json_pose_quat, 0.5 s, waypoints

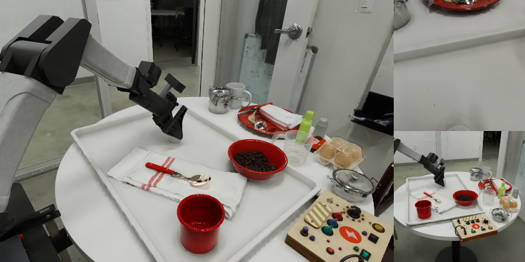R 541 165 40, 73 -26 -64, -34 -94 -1, 74. Camera 83 -366 449, 63 59 -50, 70 -71 4
{"arm": {"position": [0.541, 0.165, 0.040], "rotation": [0.069, 0.891, -0.158, 0.420], "gripper": 0.074}}

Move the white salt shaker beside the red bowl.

{"arm": {"position": [0.540, 0.165, 0.040], "rotation": [0.073, 0.892, -0.156, 0.419], "gripper": 0.026}}
